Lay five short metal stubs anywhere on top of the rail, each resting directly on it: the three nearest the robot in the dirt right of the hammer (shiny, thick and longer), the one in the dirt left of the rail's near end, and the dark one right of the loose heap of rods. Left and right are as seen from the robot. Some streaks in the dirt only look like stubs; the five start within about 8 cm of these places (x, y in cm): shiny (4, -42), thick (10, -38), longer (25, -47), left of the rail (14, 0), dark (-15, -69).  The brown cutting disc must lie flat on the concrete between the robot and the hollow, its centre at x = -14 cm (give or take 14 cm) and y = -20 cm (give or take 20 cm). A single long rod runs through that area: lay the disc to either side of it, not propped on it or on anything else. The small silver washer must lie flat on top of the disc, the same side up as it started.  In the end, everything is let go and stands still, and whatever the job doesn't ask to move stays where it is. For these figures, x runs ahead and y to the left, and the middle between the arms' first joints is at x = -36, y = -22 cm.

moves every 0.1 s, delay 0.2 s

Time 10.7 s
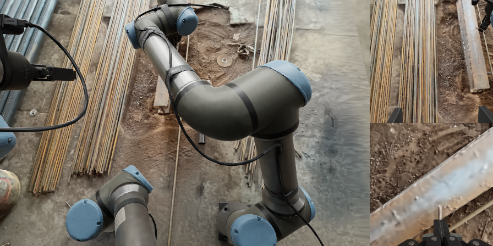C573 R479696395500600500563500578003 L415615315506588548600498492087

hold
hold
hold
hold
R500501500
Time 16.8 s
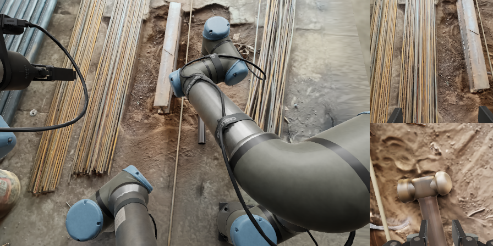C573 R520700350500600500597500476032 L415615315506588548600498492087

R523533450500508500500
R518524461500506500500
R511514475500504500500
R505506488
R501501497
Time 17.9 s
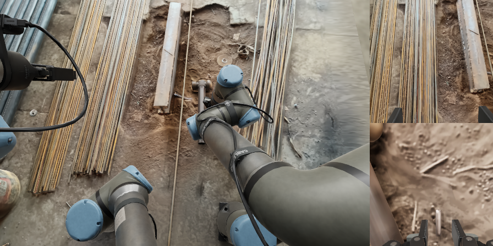C573 R531717326500600500593500462032 L415615315506588548600498492087

R499502500498499498500
R499503501
R499503501498500498500
R499503501
R500503501498500498500
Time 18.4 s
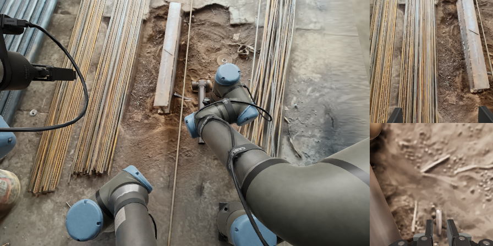C573 R530717326502600497593497463020 L415615315506588548600498492087

R500503500
R500503500498500498500
R499503500498500498500
R500503500498500498500
R500503500497500498500
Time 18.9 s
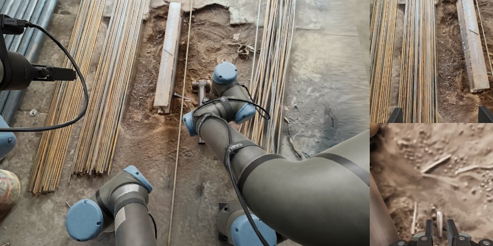C573 R530718326505600495593494463020 L415615315506588548600498492087

R500503500497500497500
R500503501497500498500
R500502500
hold
R500501500
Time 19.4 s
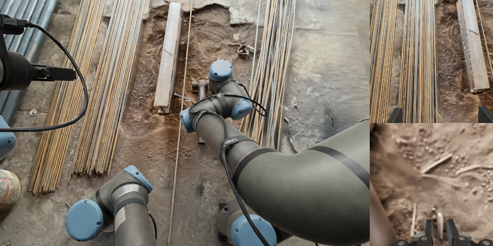C573 R530720326508599490592489463020 L415615315506588548600498492087

R500502500
R500502500
hold
R500502500
R500502499
R500500500
R500500500
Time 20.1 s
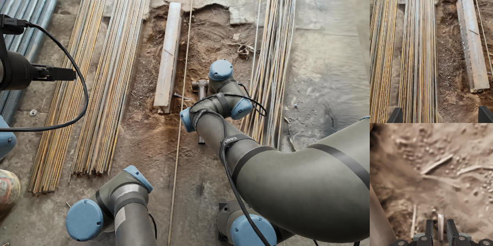C573 R530720326508599491592489463020 L415615315506588548600498492087

R500499500
hold
hold
hold
hold
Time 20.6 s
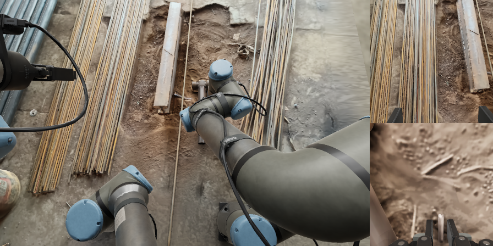C573 R530720326508599490592489463020 L415615315506588548600498492087

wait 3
R500500500500500500480
R500500500500500500480
R500500500500500500481
R500500500500500500495
R500500500500500500495
R500500500500500500495
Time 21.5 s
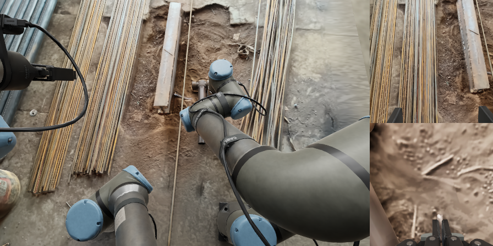C573 R530720326508599490592489463006 L415615315506588548600498492087

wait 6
R500497500
R500495500
R500486500501495501495
R499480501501490501495
R498466502501483502495
R496458502500480502495
R495456503501477502495
R494462503501477502495
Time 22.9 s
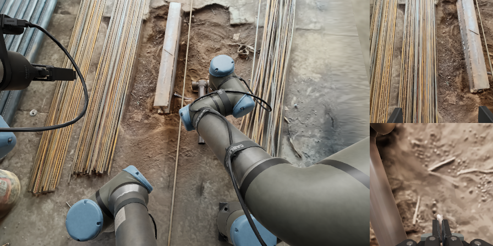C573 R530711327508599492597491476006 L415615315506588548600498492087

R494467504501477502495
R493468505500478503495
R495480503500486502495
R498491501500494501495
hold
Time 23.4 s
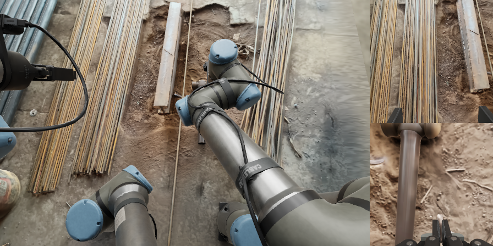C573 R527694328506600495599494511006 L415615315506588548600498492087

hold
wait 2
R493500505500497500495
R475499521500489501495
R449498541500478502495
R425499556501469503495
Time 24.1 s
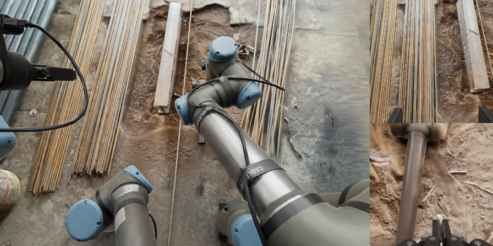C573 R524693331506600496598495518006 L415615315506588548600498492087

R408502561501464504495
R401507557501462504495
R405511548500465503495
R421512535501471502495
R448509522500481502495
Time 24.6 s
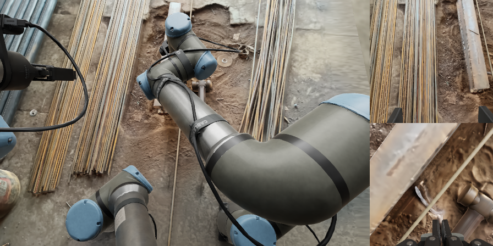C573 R489694353502600499579499562006 L415615315506588548600498492087

R476505509500491501495
R493502502
hold
hold
hold
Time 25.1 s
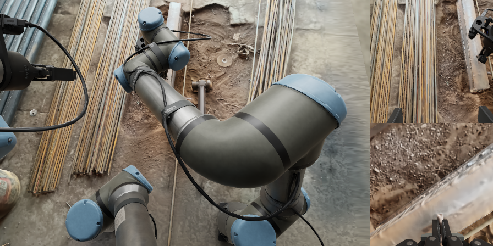C573 R472696361500600500563500578006 L415615315506588548600498492087

R500502500
R500503500
R500504500
R500503500
R500503500
R500503500
R500504500
R500503500
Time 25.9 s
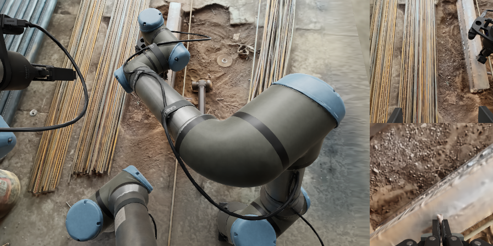C573 R472697361500600500563500578006 L415615315506588548600498492087

R500503500
R500503500
R500504500
R500504500
R500502500
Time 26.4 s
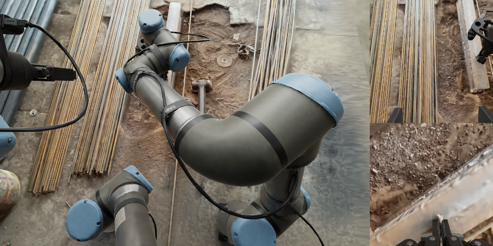C573 R472698361500600500563500578006 L415615315506588548600498492087

hold
hold
hold
R500501500500500500527
R500500500500500500527
R500500500500500500526
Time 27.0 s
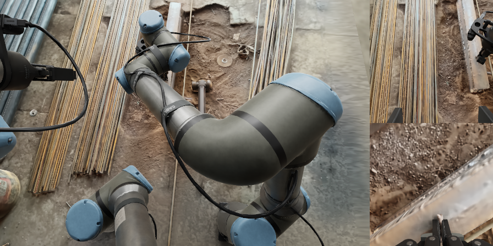C573 R472699361500600500563500578006 L415615315506588548600498492087

R500500500500500500514
R500496500
R500492500
R502479498500492500500
R503468498501483500500
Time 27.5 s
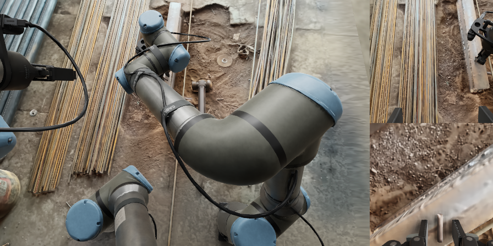C573 R472699361500600500563500578032 L415615315506588548600498492087

R502474499501485500500
R500488500500493501500
R499498501
hold
hold
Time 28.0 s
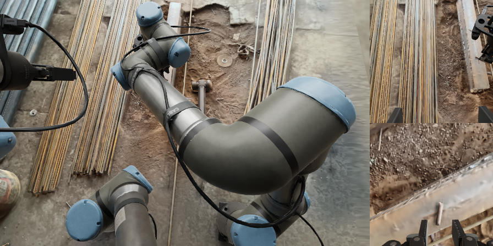C573 R472691360500600500551500586032 L415615315506588548600498492087

hold
R506500499
R520505493
R540511484
R559516473
R574520463501499500500
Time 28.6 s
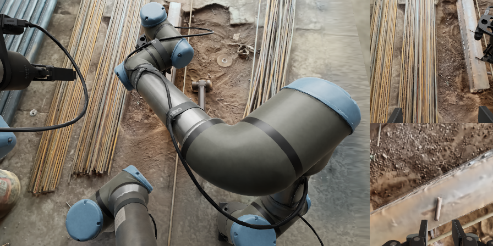C573 R477692359500600499551501586032 L415615315506588548600498492087

R584525452
R588527443501498500500
R587529435500498500500
R582528431
R573527431500498500500
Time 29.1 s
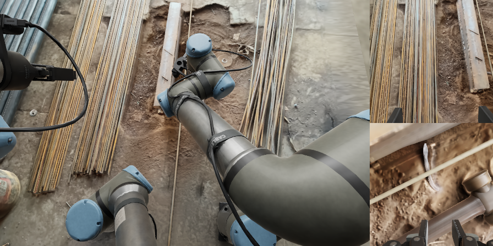C573 R511703339500600500549500587032 L415615315506588548600498492087

R560523437
R545518449
R527511468
R512504485
R503501496
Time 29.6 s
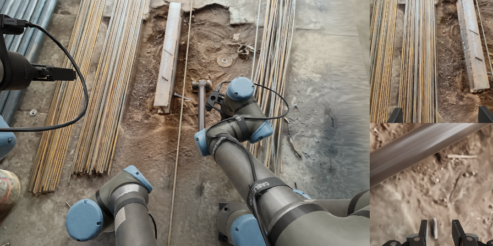C573 R540714311500600500547500588032 L415615315506588548600498492087

hold
hold
hold
R500501500499499500486
R499501501497499500486
R499502502496499500487
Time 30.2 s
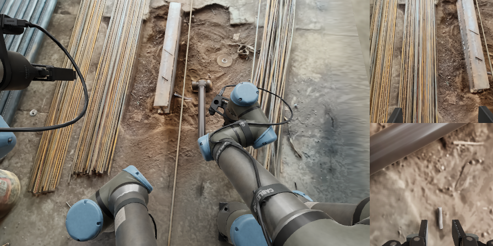C573 R542714309500600500547500588032 L415615315506588548600498492087

R498501502496499500500
R499501502
R499501502498499500500
R499501502498500500500
R498501502497499500500
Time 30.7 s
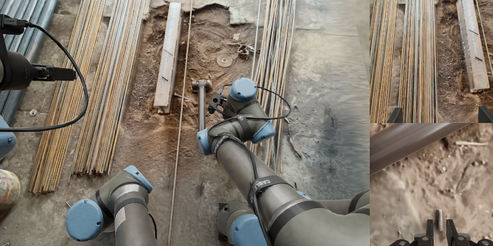C573 R541715309500600495546504589018 L415615315506588548600498492087

R498501502497499500500
R499502502
R499502501497500500500
R499502501497500500500
R499502501496499500500
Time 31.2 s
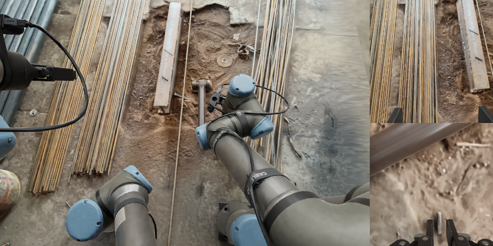C573 R541716310501600491545508589018 L415615315506588548600498492087

R499502501497499500500
hold
R499501501496499501500
R500502500494499501500
R500501501495499500500
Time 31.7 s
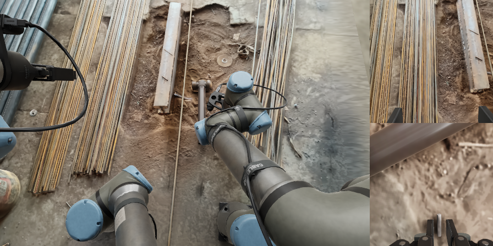C573 R541717310501599486544512589018 L415615315506588548600498492087

R500501500
hold
hold
R499501500
hold
